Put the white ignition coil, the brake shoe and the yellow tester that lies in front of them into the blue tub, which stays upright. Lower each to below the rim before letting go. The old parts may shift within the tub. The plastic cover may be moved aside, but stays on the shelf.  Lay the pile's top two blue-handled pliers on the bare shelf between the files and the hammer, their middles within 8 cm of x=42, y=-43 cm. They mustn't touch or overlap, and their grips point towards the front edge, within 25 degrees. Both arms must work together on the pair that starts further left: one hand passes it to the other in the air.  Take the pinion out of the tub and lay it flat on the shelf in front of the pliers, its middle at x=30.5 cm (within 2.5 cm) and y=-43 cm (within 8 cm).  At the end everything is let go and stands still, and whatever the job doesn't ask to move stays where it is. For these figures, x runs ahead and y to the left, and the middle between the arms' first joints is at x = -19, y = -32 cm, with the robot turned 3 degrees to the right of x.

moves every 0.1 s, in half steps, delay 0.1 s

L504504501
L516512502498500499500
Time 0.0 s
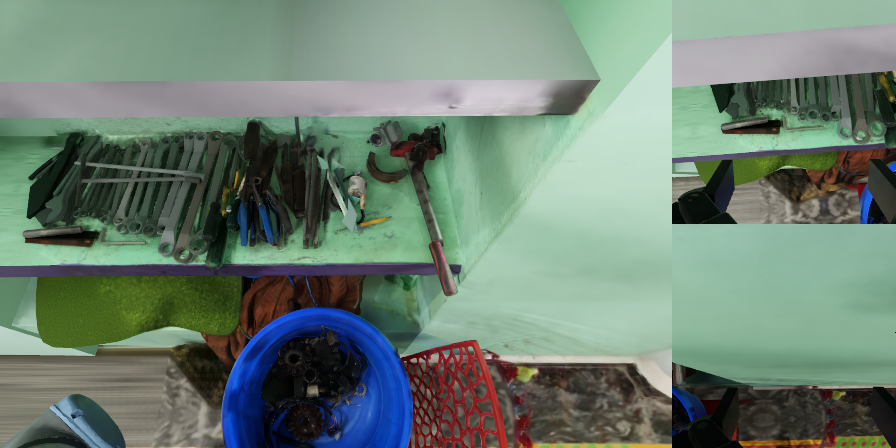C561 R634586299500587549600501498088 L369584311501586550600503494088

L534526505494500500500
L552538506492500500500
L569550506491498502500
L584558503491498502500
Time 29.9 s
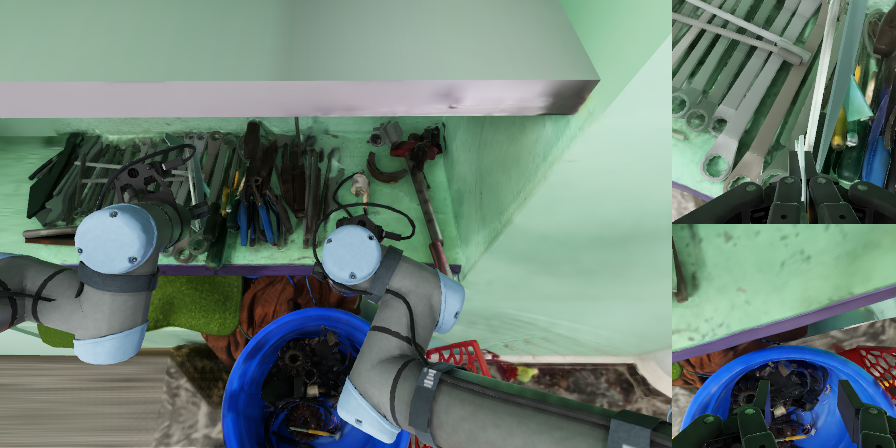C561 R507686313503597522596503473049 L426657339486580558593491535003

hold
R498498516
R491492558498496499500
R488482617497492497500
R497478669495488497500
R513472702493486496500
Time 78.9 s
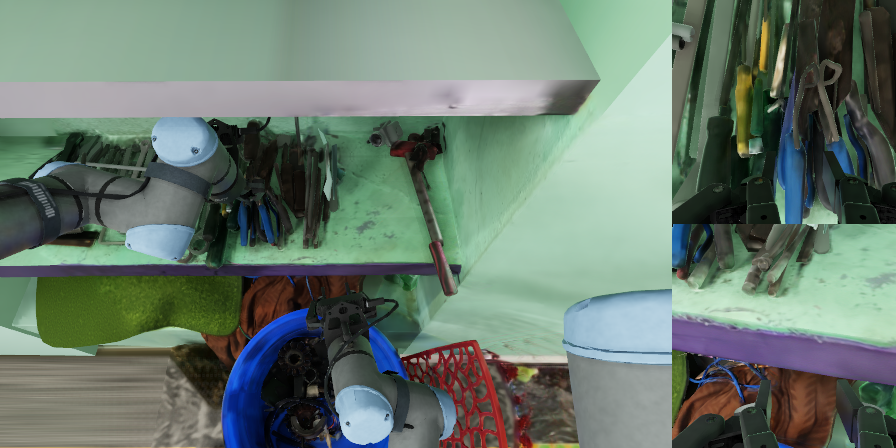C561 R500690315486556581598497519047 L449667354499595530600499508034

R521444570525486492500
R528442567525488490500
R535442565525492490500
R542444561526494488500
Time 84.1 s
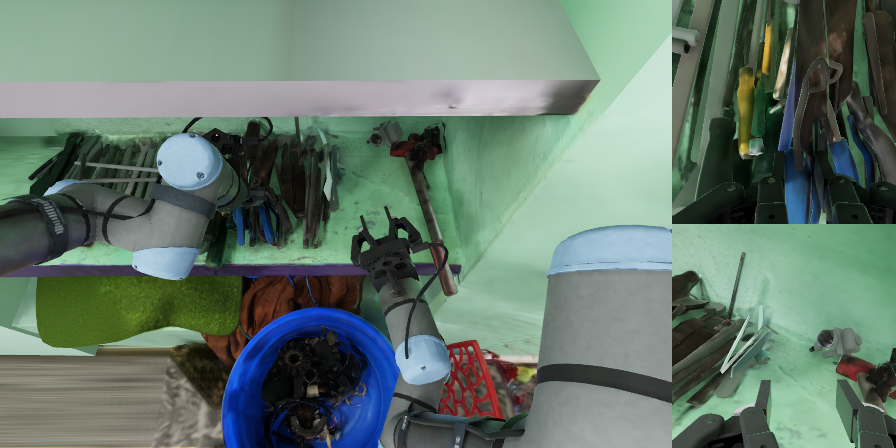C561 R520662343484521596592469522047 L448669353496592539600501508022

L503472482515500500490
L504474485514500502490
L503478488513500499490
L504486493506500500490
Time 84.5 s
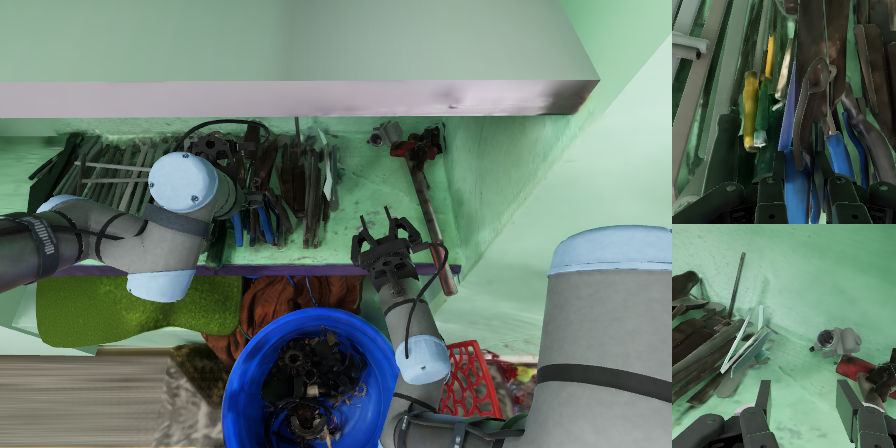C561 R520662343484521596592469522047 L448664350496589546600501508022

L502494494
L502496499
L502496501
L502496501
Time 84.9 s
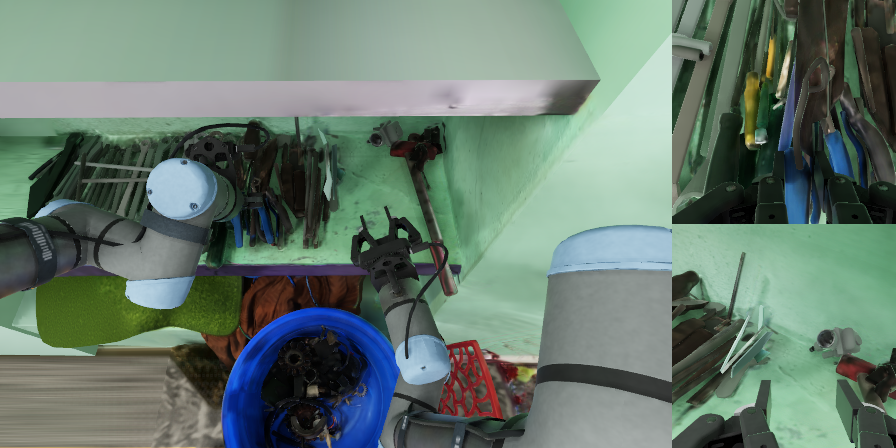C561 R520662343484521596592469522047 L448663349496588548600500508022

L502496501
L502496501
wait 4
L509500504
L530500518498496499490
L563500535494492498490
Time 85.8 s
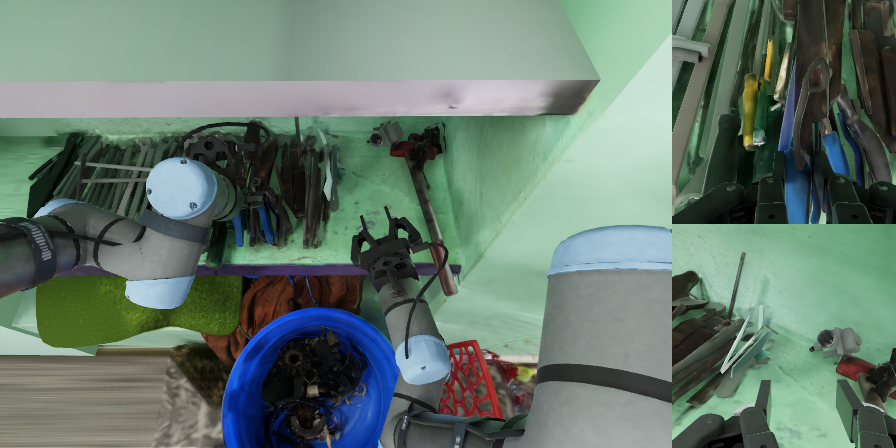C561 R520662343484521596592469522047 L450663349496588548600500509022

L597502548492486500490
L627504550489484501490
L649508546491482504490
L662508536491480504490
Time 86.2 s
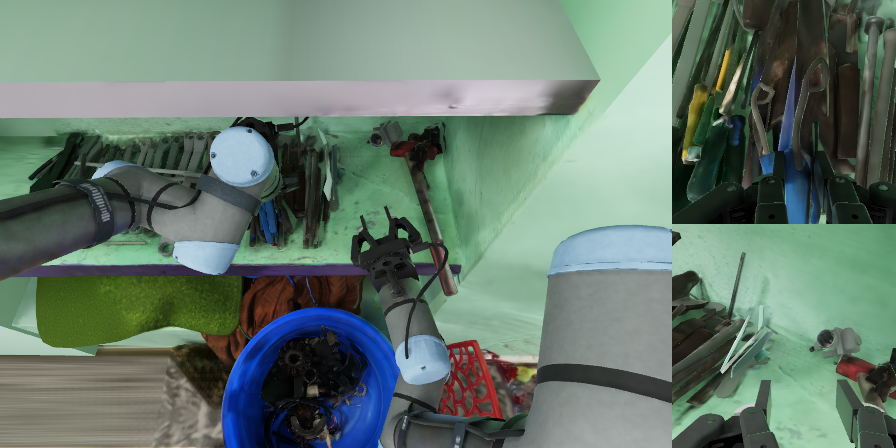C561 R520662343484521596592469522047 L468662358492590543599500517022

L668510523493480504490
L663510508495480505490
L650512494496484507490
L628512484498486508490
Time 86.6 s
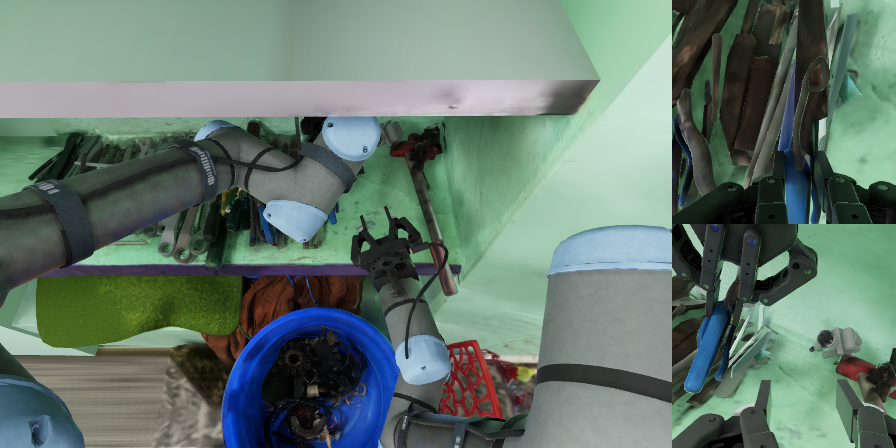C561 R520662343484521596592469522047 L498663361485591538596504529022

L600510483498490506490
L559508487501494504490
L526506495
L504506499
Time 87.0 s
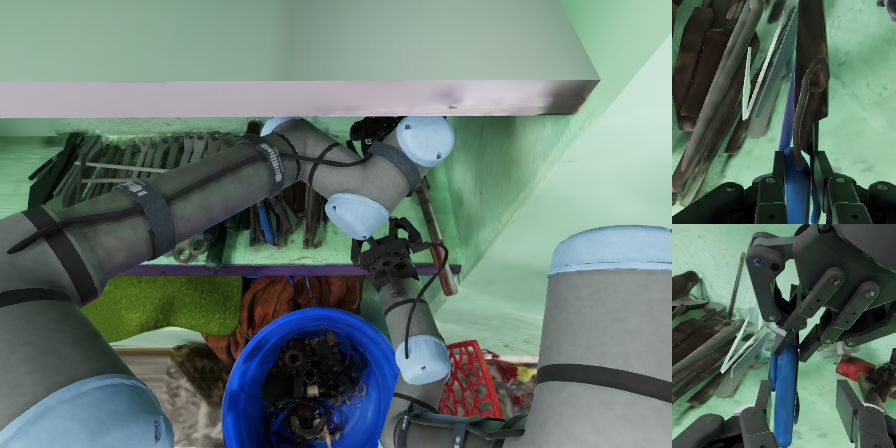C561 R520662343484521596592469522047 L515664359480591537594507534022

L500506500
L498506499
L498504499
hold
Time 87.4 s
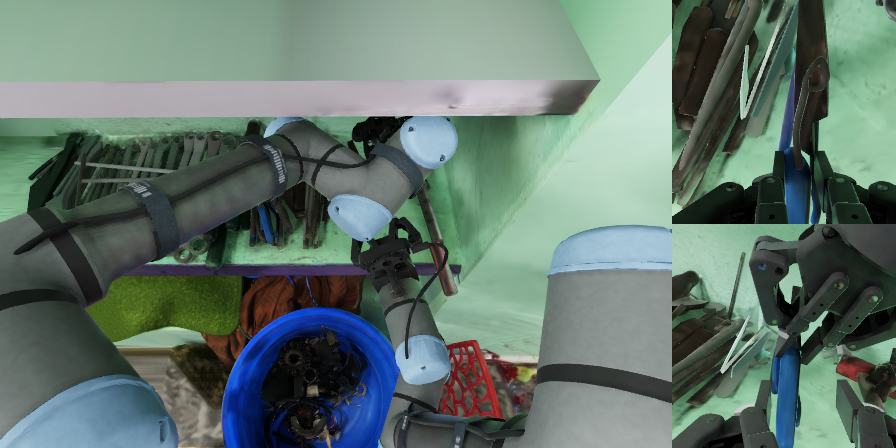C561 R520662343484521596592469522047 L515665359480591537594507534022

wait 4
R496504507
R494508515
R491512520
R491514520
R492510514
R494510513
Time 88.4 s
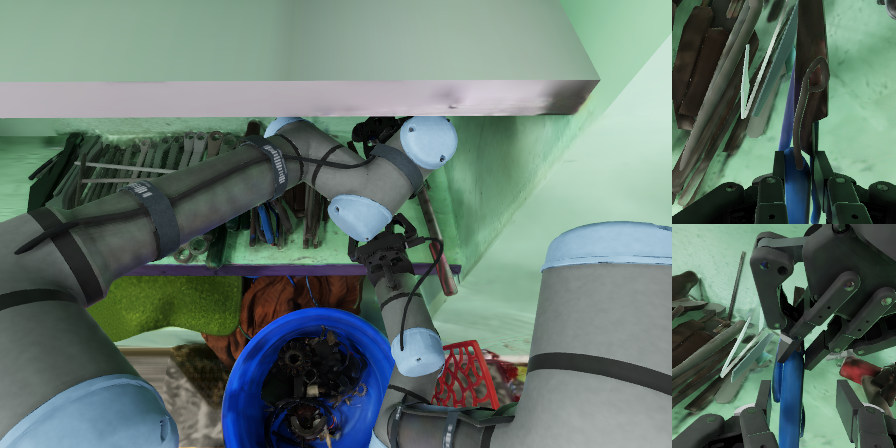C561 R518664347484521596592469522047 L515665359479591537594507534022

R494510513
R494514515
R496510509
R498510508
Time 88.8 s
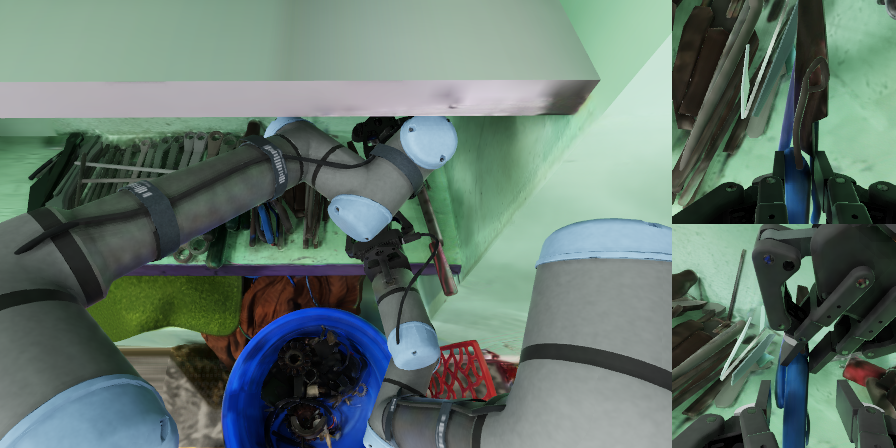C561 R518665349484521596592469522047 L515665359479591537594507534022

R498508508
R497510510
R496510509
R496510507
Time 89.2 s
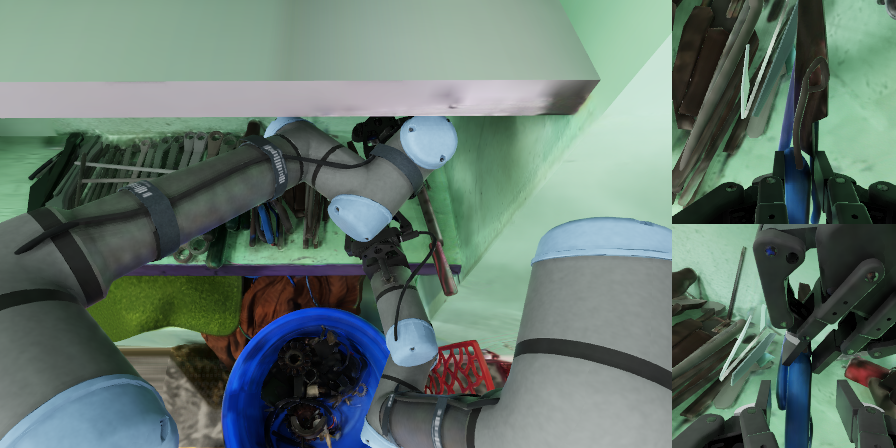C561 R517666350484521596592469522047 L515665359479591537594507534022

R496510507
R498508506
R498508506
R498508506
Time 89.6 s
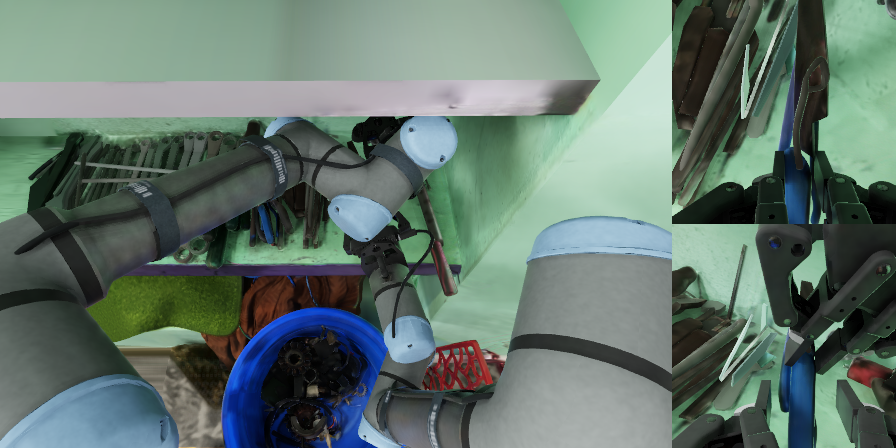C561 R517667352484521596592469522047 L515665359479591537594507534022

R497508505
R498508506
R499508504
R499508504
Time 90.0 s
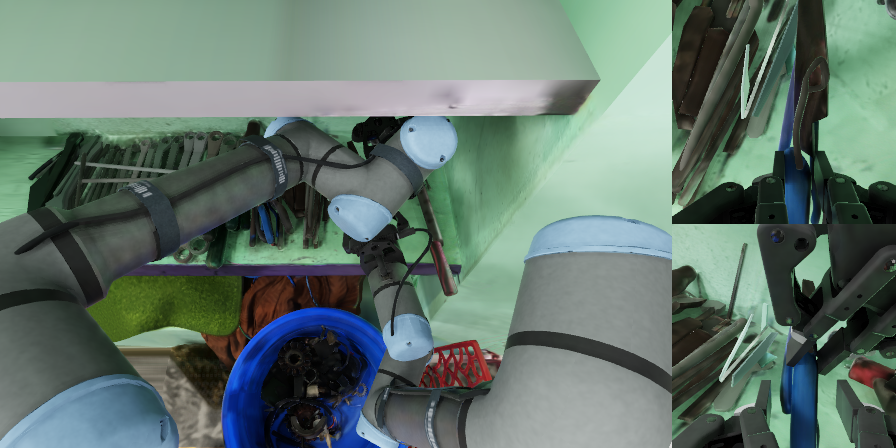C561 R516668353484521596592469522047 L515665359479591537594507534022

R498504501
R499504504
R499506504
R499506504
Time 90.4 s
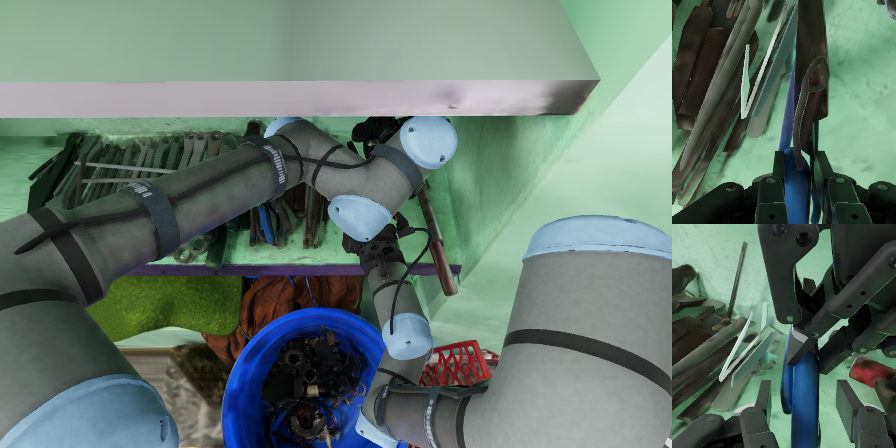C561 R516668353484521596592469522047 L515665359479591537594507534022

R497508503
R499508504
R498508506
R499506504
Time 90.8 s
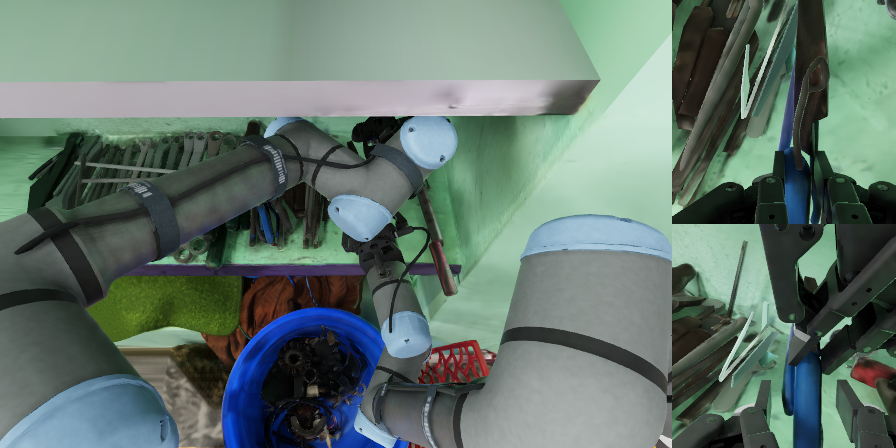C561 R516669354484521596592469522047 L515665359479591537594507534022

R498504501500498500460
R498504499500498500460
R500504500500500500460
R502504501500500500473
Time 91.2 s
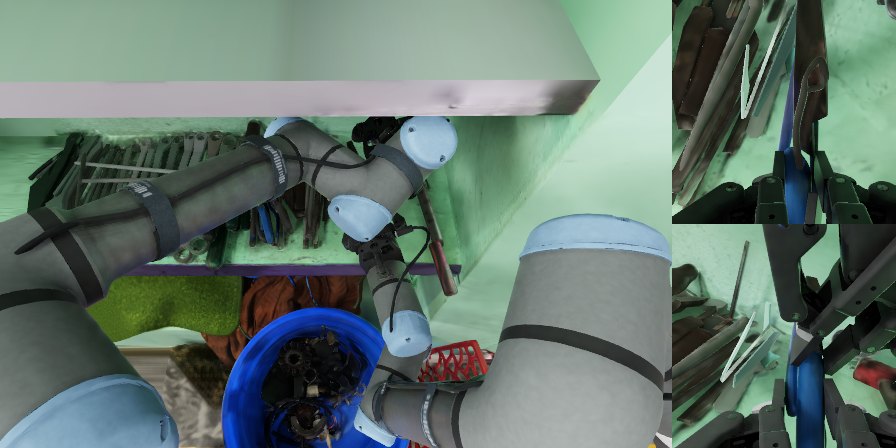C561 R516669354483521596592469523028 L515665359479591537594507534022

R502502501500500500472
R502502501500500500472
hold
hold
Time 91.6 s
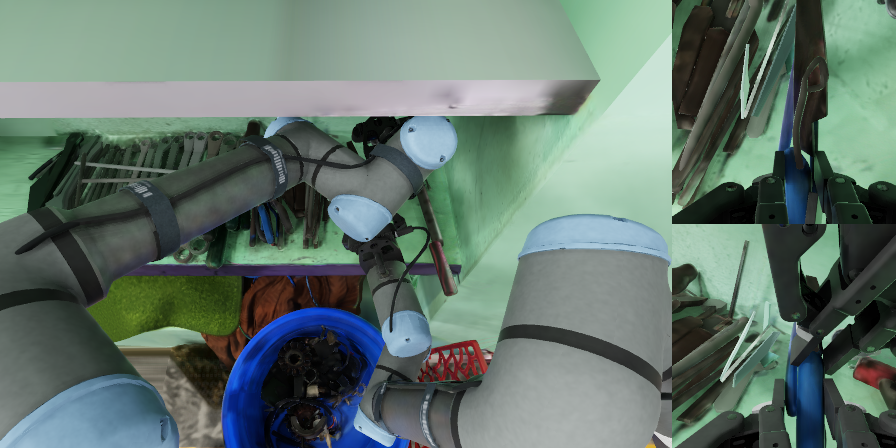C561 R516669354483521596592469523028 L515665359479591537594507534022

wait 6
L500500500500500500514
L500500500500500500511
L500500500500500500511
hold
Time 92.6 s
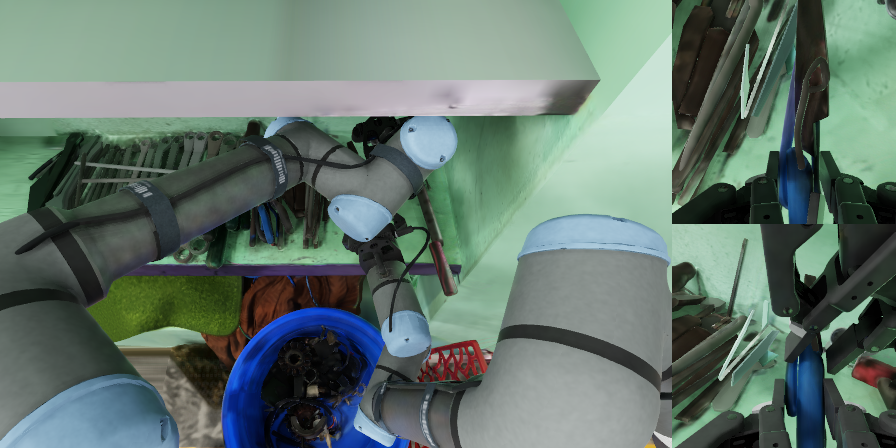C561 R516670354484521596592469522028 L515665359479591537594507534031

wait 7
R500508500
R500516500498502501490
R500522500494502500490 L493500504
R499522502491504502490 L483500510504502499500
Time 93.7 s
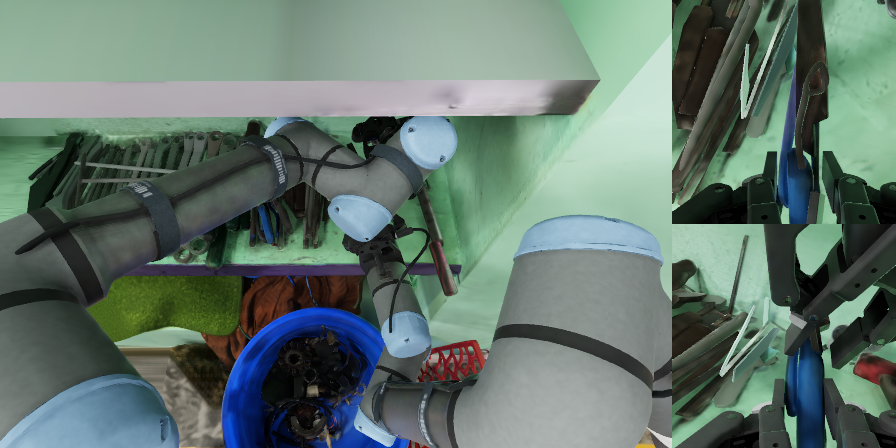C561 R516671354484522596593470522028 L515665359479591537594507534033

R499520502489504501490 L476498514506504500500
R501514504489506503490 L473494516508504500500
R502508507487506503490 L473494516506504500500
R502508507486508505490 L471496515508504500500
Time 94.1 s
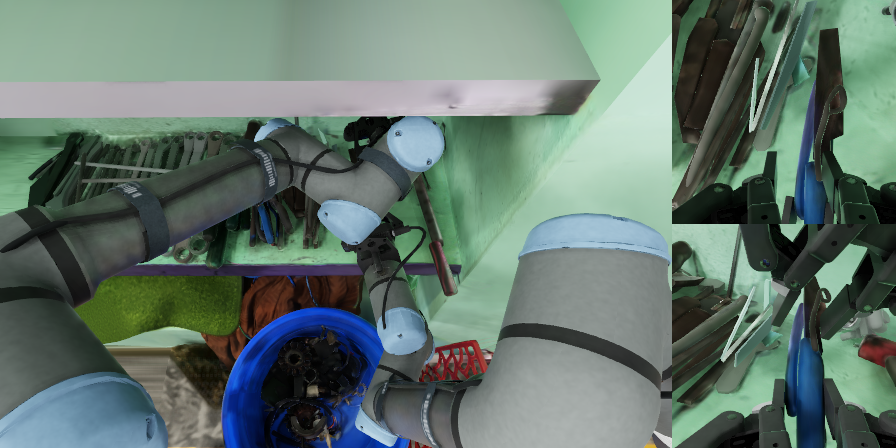C561 R516675355486528595593472522028 L511665361480589540594506532033

R502506507486508505490 L473496516508504500500
R502506507486508505490 L473496516508504500500
R502504507487506503490 L473496516506504500500
R502506507486506505490 L471496515506504500500
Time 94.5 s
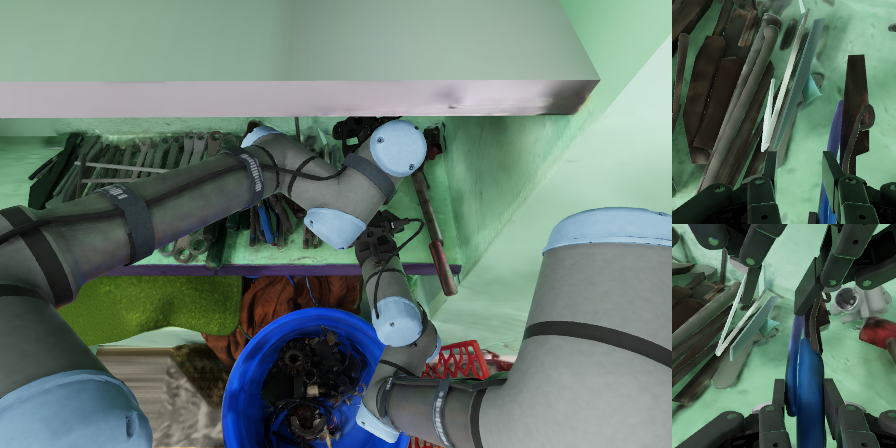C561 R517677356490536593595476520028 L506665364481588545595505530033

R502506507486506505490 L473496516506504500500
R502506507484508504490 L473496516508504500500
R502506507485508502490 L473496516508504500500
R500504506486508505490 L473496516508504500500
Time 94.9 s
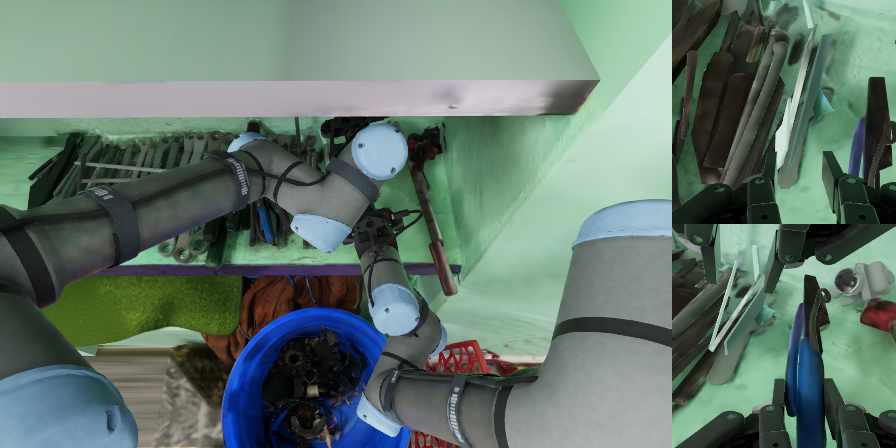C561 R517679357493545589596480518028 L501665367483586549596504528033

R500506508486506505490 L473496518506504500500
R500506508486506505490 L473496516506504500500
R502510509487506503490 L471496515506504500500
R500512506489506503490 L474496514509504498500
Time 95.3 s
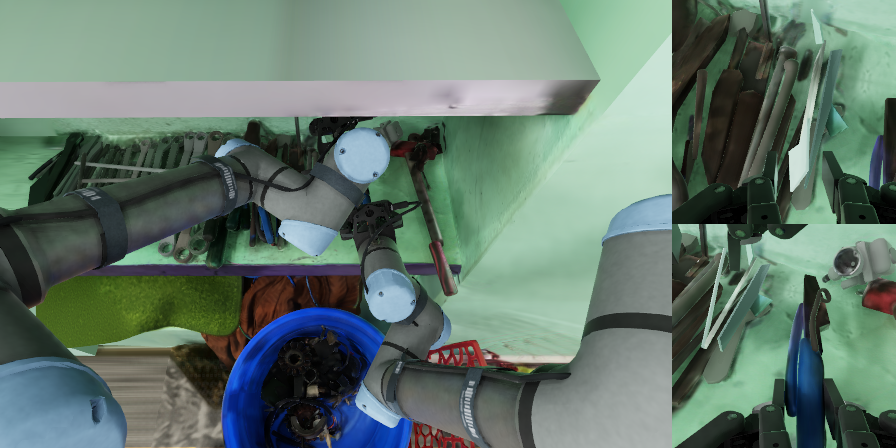C561 R518681358496552585597483515028 L496665369484584552597503526033

R500514506491506504490 L473496516508504500500
R498514508493504502490 L473496516508504500500
R498508506498502501517 L473496516506504500500
R497504503498500499516 L473496516506504500500
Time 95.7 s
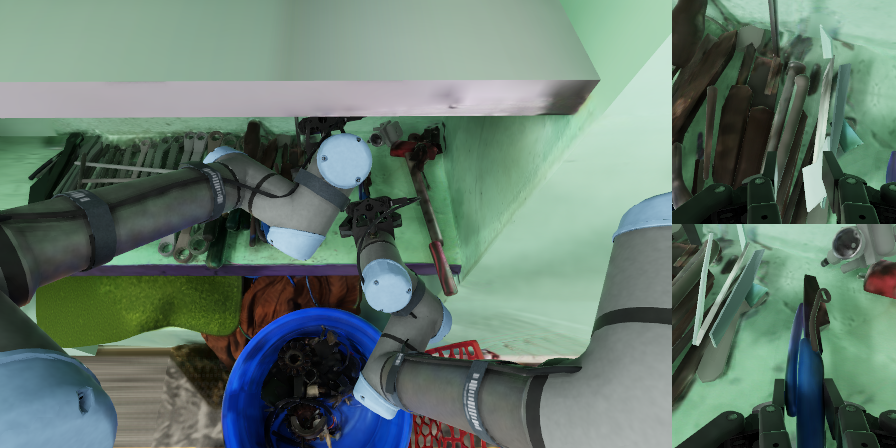C561 R518684359498557582598485513028 L491665372485581557597501523033

R500490494500500500517 L476492514506502500500
R499482489500500500508 L478490513
R499480489 L488490507
R498484491 L493490504502502501500
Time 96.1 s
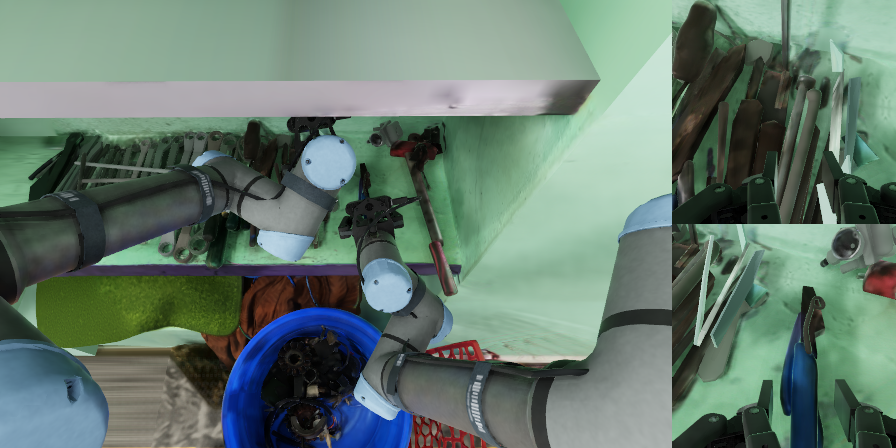C561 R518683359498557582598485513044 L487664375486579559598500522033

R500484492 L495488503
R499478489 L493486502
R498486493 L495490503
R498486493 L498492501
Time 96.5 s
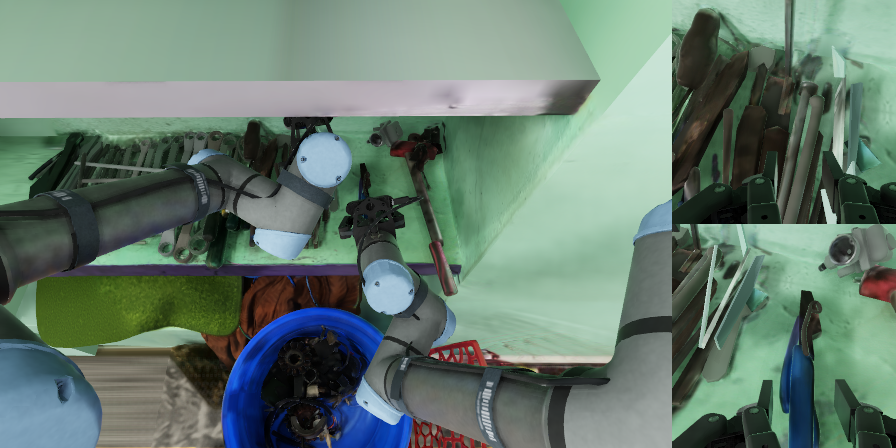C561 R518680357498557582598486513044 L486663375487579560598501521033

R499486496 L498494501
R500484494 L498490501
R500484494 L498490501
R497488495 L499492502
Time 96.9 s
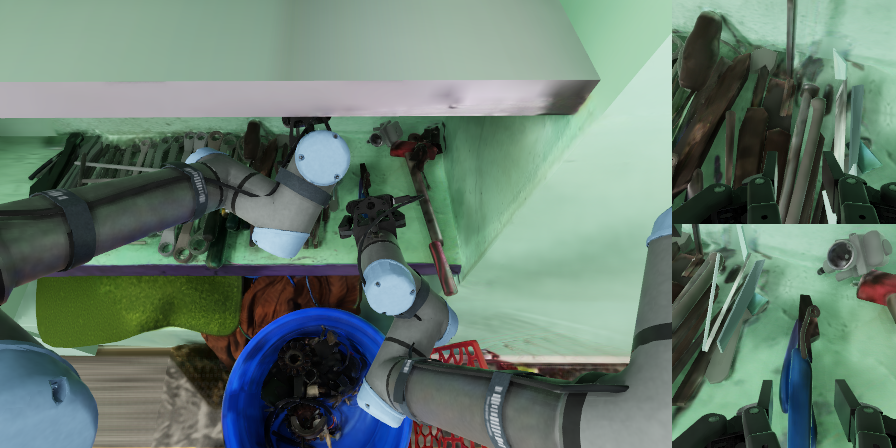C561 R518678356498557582598486513044 L485662375487579560598501521033

R497488495 L499494502
R499490498 L500496500
R499486498 L500496500
R499488498 L502496501
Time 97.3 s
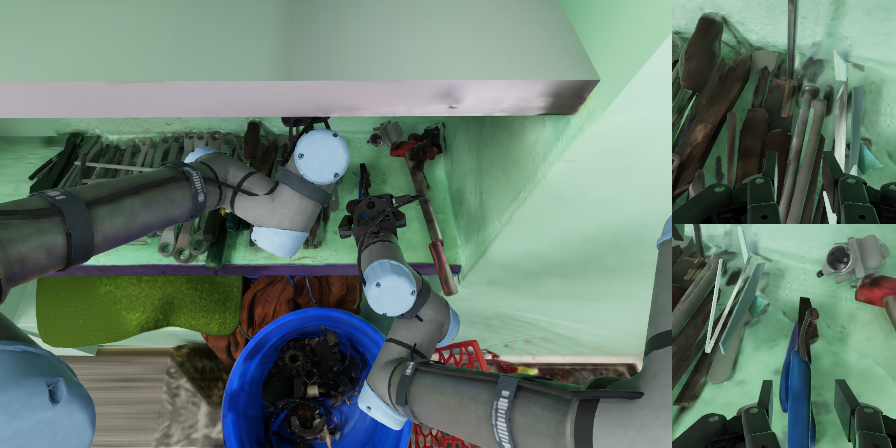C561 R518677356498557582598486513044 L485662375486579560598501521033

R499490498
R499492496
R499492498
R499490498
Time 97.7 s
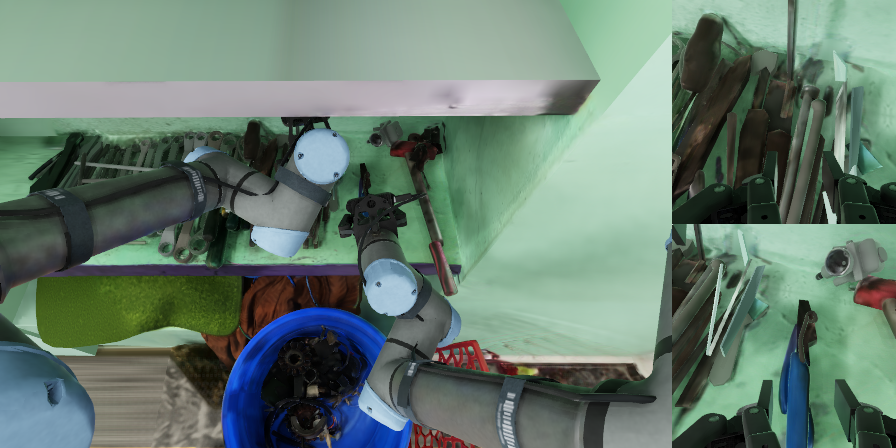C561 R518675355498557582598486513045 L485661375487579560598501521033

R499492498
R499492498
R499494498
R499492498
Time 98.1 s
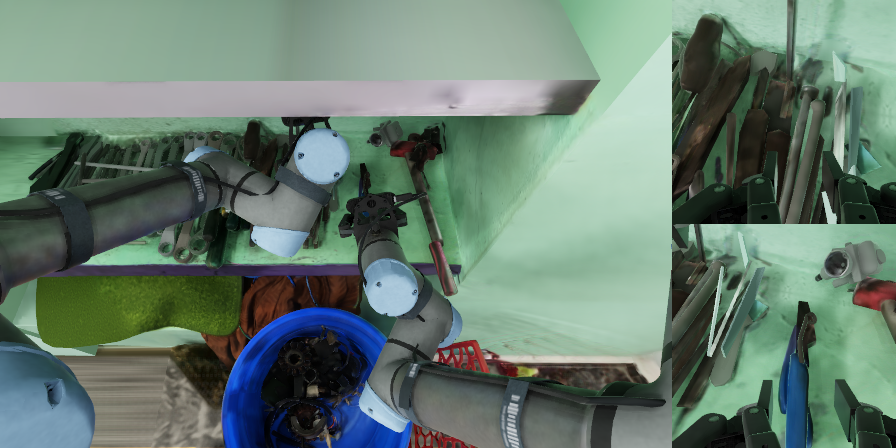C561 R518675355498557582598486513045 L485661375487579560598501521033

R499492498
R499490498
R499492498
R499492498
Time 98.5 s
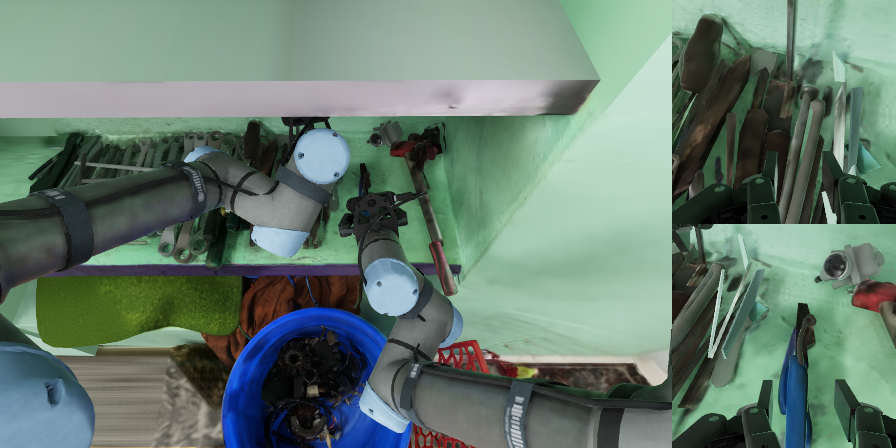C561 R518674355498557582598486513045 L485661375487579560598501521033

R499492498
R498494499
R498496499
hold
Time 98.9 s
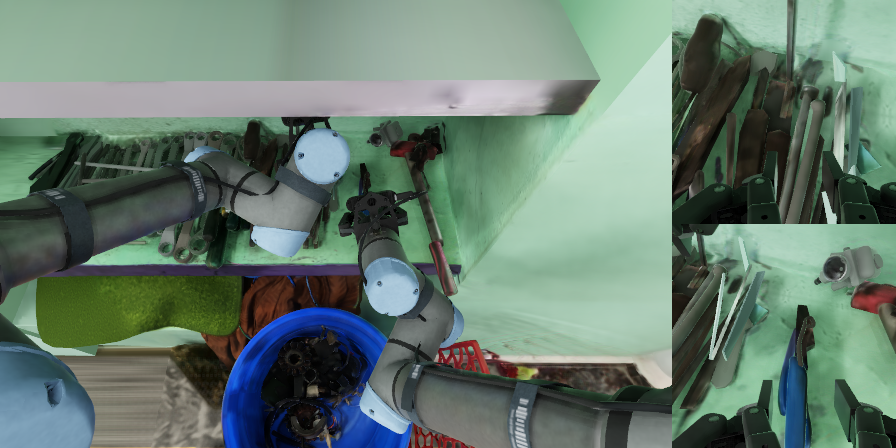C561 R518673355498557582598486513045 L485661375487579560598501521033

hold
L485508488494500498500
L447526451481496495500
L404548402463492490500
L380560361452488487500
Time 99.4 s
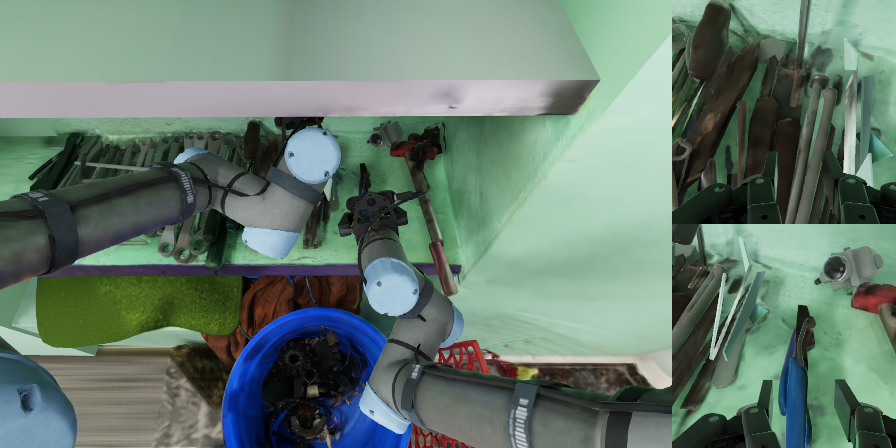C561 R518673355498557582598485513045 L480664370487583554597500522033

L388558353452488487500
L422542386465490491500
L463522443483496495500
L490506485
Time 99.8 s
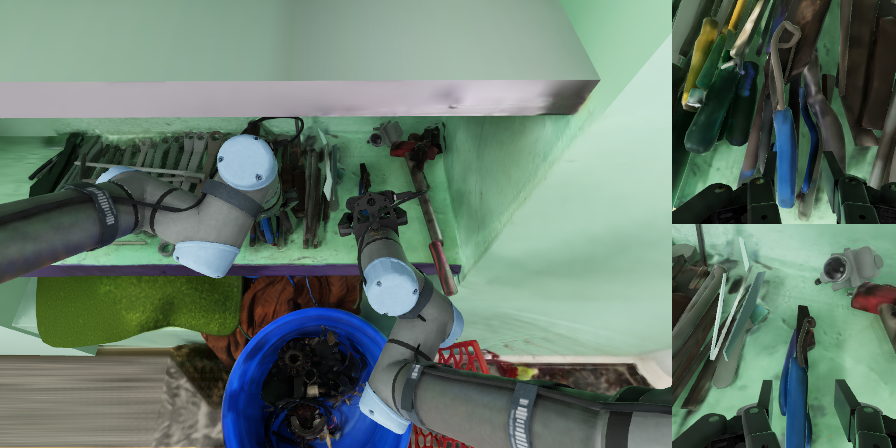C561 R518673355498557582598485513045 L462672348491595531596500529033

hold
hold
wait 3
R504498491498500501500
R516494469493496502500
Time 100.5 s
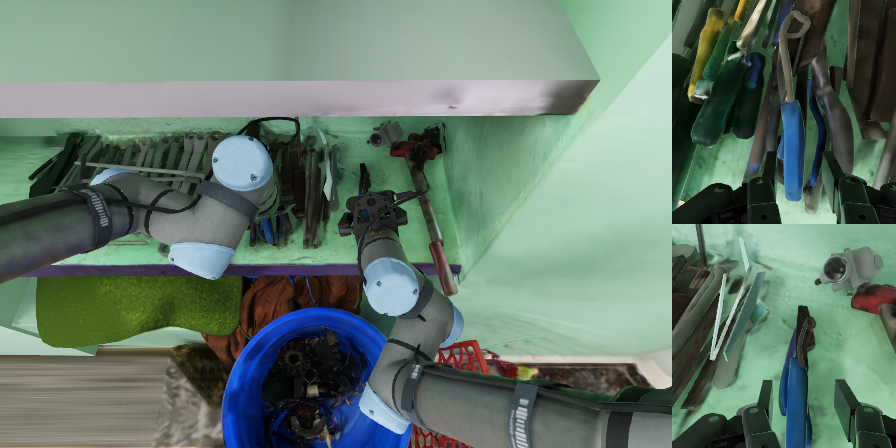C561 R518672355497557582598486513045 L462673347491595529596500529033

R535490437489492503500
R556488407484486506500
R574490383480484507500
R590494364477484508500
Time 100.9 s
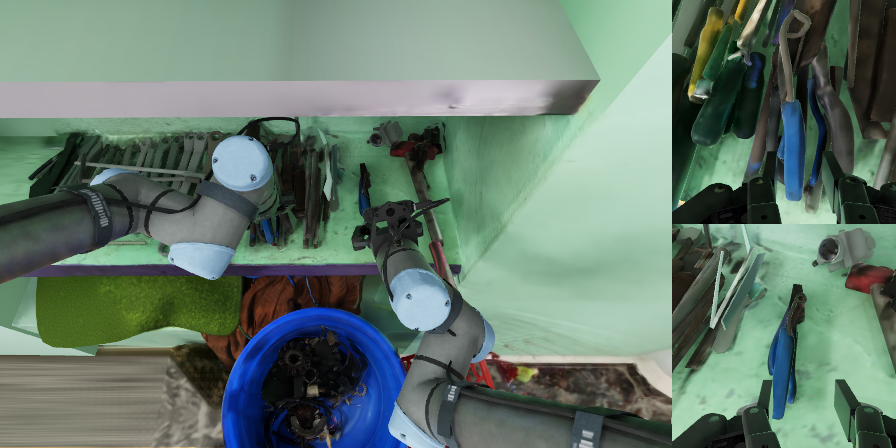C561 R525671343491563577598489519045 L462673347491595529596500529033

R600502355475484508500
R607512352475484508500
R608520363475484508500
R598524379480486507500
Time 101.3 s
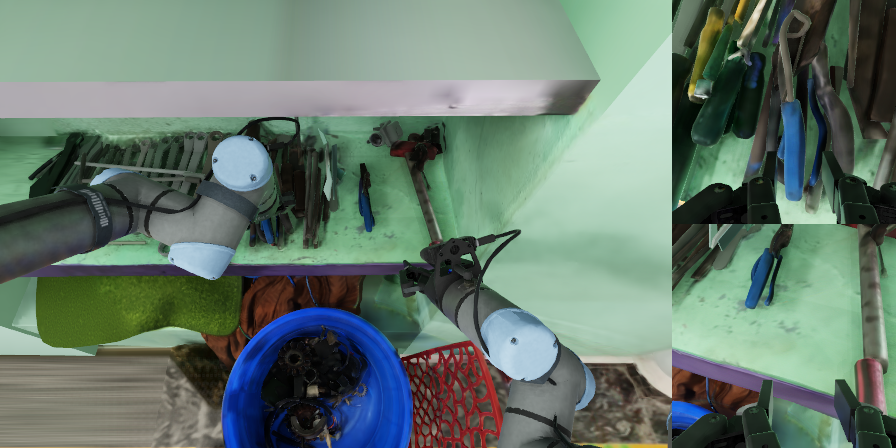C561 R543671317481573565595498530045 L462673347491595529596500529033

R579522405482490504500
R549516439489494501500
R522508473
R506504491
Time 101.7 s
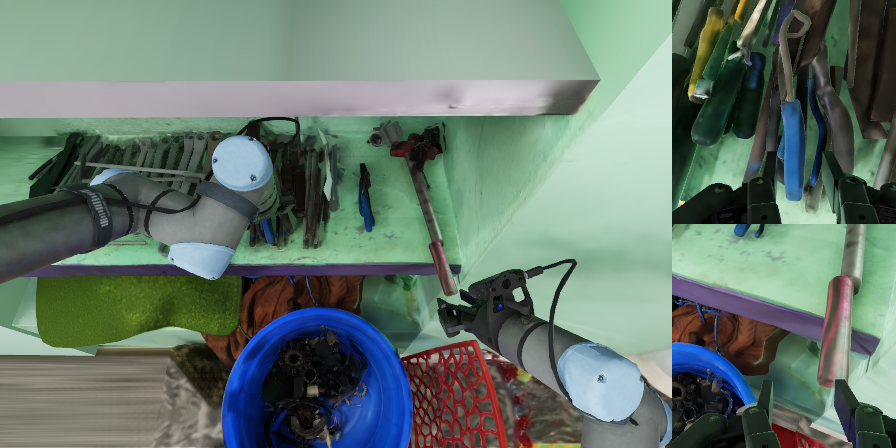C561 R556674301475579557593504536045 L462673347491595529596500529033

hold
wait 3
L499508502501500496500
L497514505502502492500
L496520509503502488500
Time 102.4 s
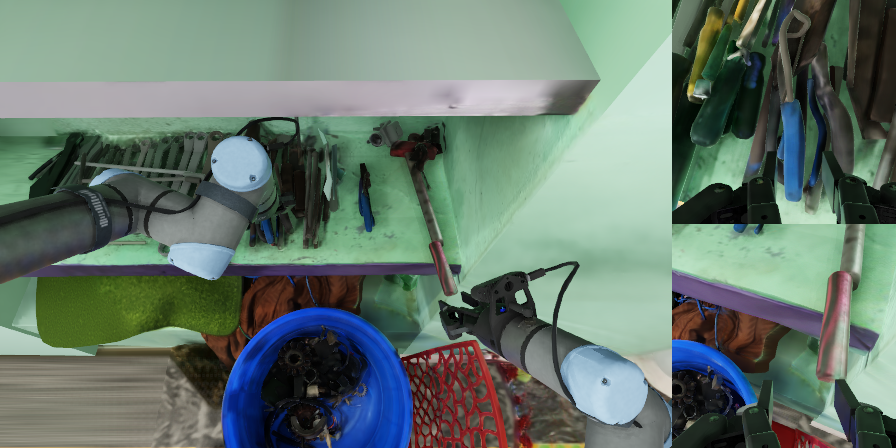C561 R556675301475579556593504536045 L462673347492595530596499528033

L496522509503504488500
L496524509503502490500
L496526507502502494500
L496526507
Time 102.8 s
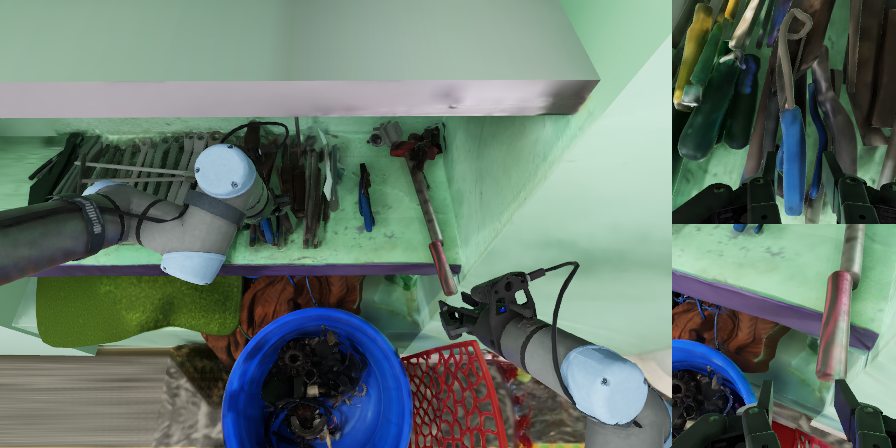C561 R556675301475579556593504536045 L461677349499595532596492527033

L498526508
L498524508
L498520506
L501510504500500500468
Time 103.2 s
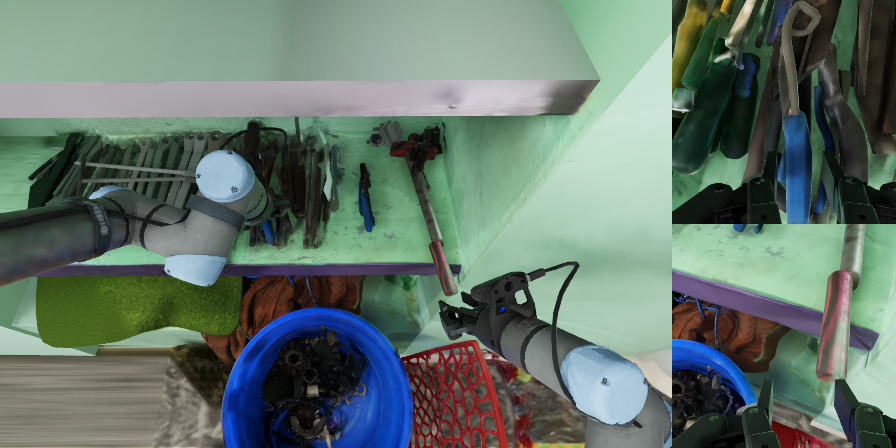C561 R556675301475579556593504536045 L460681350500595532596491526033

L499504502498500499468
L500502500498500499470
L500502500500500500482
L500502500500500500482
